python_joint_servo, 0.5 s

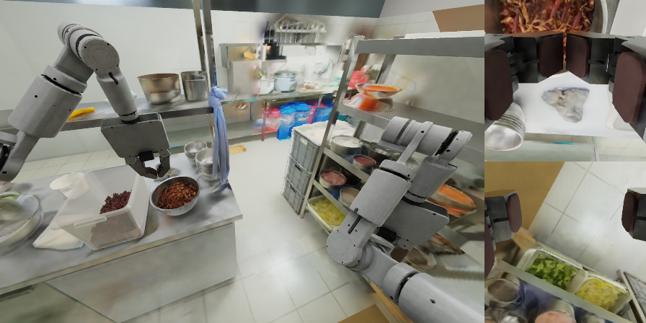R joints 153 -106 -63 -98 121 -142 -12, 360 -452 60, 1 -1 -100, 66 75 0, 101. L joints -25 66 152 68 -79 -127 -64, 583 356 242, 27 12 -96, -39 92 1, 13. Torso joints 265. Base. Camera 54 -1 683, 82 1 -58, 0 -100 -1
right.servo_j([2.679, -1.859, -1.096, -1.712, 2.111, -2.470, -0.201])
right.gripper.move(0.101)
left.servo_j([-0.428, 1.156, 2.660, 1.181, -1.380, -2.215, -1.122])
left.gripper.move(0.013)
torso.move(0.265)
base.move(0.000, 0.000, 0.000)

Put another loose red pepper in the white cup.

left.servo_j([-0.250, 1.196, 2.578, 0.973, -1.237, -2.136, -0.673])
